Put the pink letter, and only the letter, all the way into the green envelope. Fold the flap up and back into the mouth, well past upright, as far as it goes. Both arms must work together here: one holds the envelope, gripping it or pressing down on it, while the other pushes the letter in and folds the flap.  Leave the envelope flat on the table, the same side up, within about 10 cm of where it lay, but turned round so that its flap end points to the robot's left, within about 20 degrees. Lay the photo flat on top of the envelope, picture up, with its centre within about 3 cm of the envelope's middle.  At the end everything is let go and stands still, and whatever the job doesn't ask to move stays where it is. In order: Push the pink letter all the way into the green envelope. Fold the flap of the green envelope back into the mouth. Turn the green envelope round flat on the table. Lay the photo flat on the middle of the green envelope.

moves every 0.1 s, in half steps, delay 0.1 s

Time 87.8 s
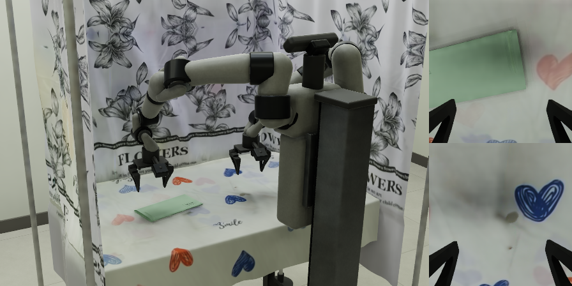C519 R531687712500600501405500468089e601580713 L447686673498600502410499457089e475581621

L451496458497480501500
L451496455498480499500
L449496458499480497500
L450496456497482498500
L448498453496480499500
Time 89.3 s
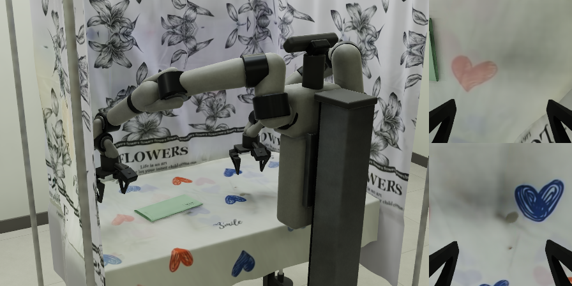C519 R531687712500600501405500468089e601580713 L418684651499600501432500426089e472588617

L494502491e493508488
L492504480494498501500
L489504473493496500500
L487500479496496499500
L491498489
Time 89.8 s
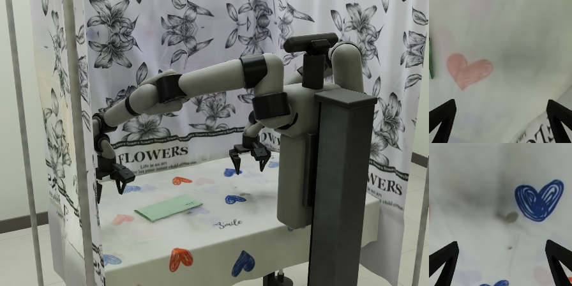C519 R531687712500600501405500468089e601580713 L416684650500600502434501425089e471589617

L499502494
L503502499e496504492
Le496504492
L501502488
L497504479492500502500
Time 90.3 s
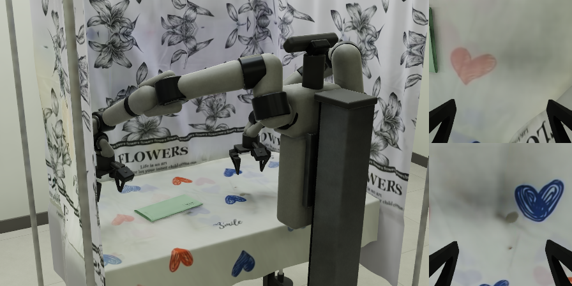C519 R531687712500600501405500468089e601580713 L416684651501600503434503425089e470590616

L494498494
hold
hold
hold
hold
